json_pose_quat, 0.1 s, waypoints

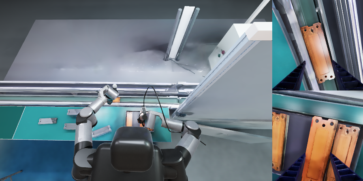R 319 -87 51, 26 18 -95, 22 -97 -13, 56. L 518 226 43, 18 22 -96, 96 -25 12, 64. Camera 59 -49 1222, 43 3 -90, 2 -100 -2
{"right": {"position": [0.319, -0.087, 0.051], "rotation": [0.079, -0.981, -0.103, -0.142], "gripper": 0.056}, "left": {"position": [0.518, 0.226, 0.043], "rotation": [0.031, -0.779, -0.610, -0.139], "gripper": 0.064}}

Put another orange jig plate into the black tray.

{"right": {"position": [0.317, -0.083, 0.052], "rotation": [0.080, -0.980, -0.112, -0.143], "gripper": 0.016}, "left": {"position": [0.522, 0.226, 0.043], "rotation": [0.027, -0.776, -0.614, -0.139], "gripper": 0.065}}
